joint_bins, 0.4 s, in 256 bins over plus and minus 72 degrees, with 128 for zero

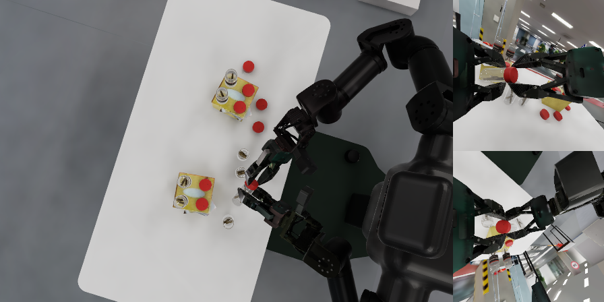R joints -24 -54 56 -127 14 10 31, 353 31 153, 27 80 -54, 72 21 66, 41. L joints 13 35 -50 -136 -48 50 -1, 377 59 125, 88 -28 -38, -46 -39 -80, 39. Camera 441 39 1372, 2 -6 -100, -95 -31 0

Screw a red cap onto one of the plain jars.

133 130 123 124 112 143 127 99 128 128 128 128 128 128 128 64
